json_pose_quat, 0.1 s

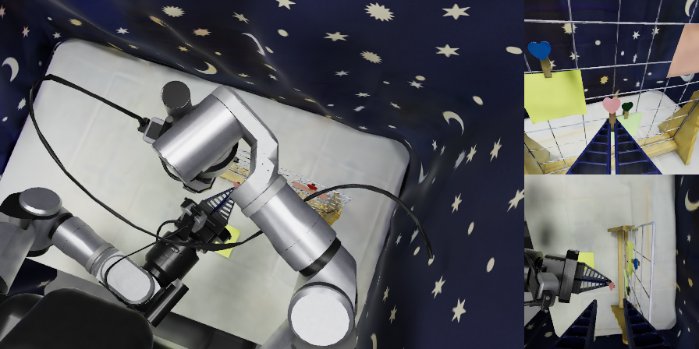R 386 -41 403, -1 17 -99, 100 -7 -2, 31. L 371 -83 234, 92 -35 -18, -35 -94 8, 6. Camera 270 -193 1283, 14 6 -99, 34 -94 -1
{"right": {"position": [0.386, -0.041, 0.403], "rotation": [0.065, -0.731, -0.677, -0.056], "gripper": 0.031}, "left": {"position": [0.371, -0.083, 0.234], "rotation": [0.141, 0.761, -0.111, 0.624], "gripper": 0.006}}

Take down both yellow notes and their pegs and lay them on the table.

{"right": {"gripper": 0.032}, "left": {"position": [0.357, -0.058, 0.187], "rotation": [0.141, 0.825, -0.105, 0.538], "gripper": 0.000}}
